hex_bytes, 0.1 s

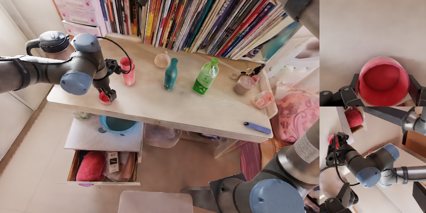R -40 201 446, -56 71 -44, -16 -61 -78, 86. L -202 630 409, 0 100 0, 81 0 -59, 68. Camera 655, 9 86 50, 99 -10 0

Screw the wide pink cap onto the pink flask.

8008008008008008000377F9804814800800800B0A
